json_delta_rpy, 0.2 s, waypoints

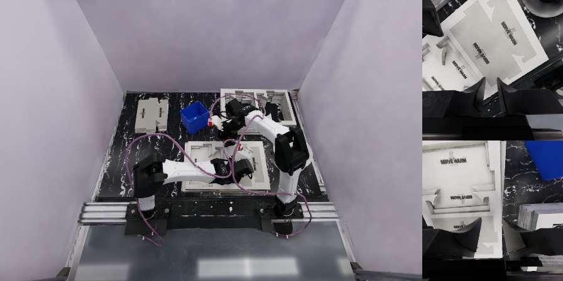R 334 -52 99, -1 52 -85, 100 -4 -3, 55. L 154 -90 97, 55 -36 -75, -55 -83 0, 30. Camera -191 35 956, 52 -2 -85, 0 -100 2

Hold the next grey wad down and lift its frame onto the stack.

{"right": {"position": {"x": 11.4, "y": 21.0, "z": -2.2}, "rotation": {"roll": 2.0, "pitch": -1.1, "yaw": 2.2}, "grip": 0.61}, "left": {"position": {"x": -4.3, "y": -15.5, "z": 1.1}, "rotation": {"roll": -0.4, "pitch": -1.0, "yaw": 1.6}}}
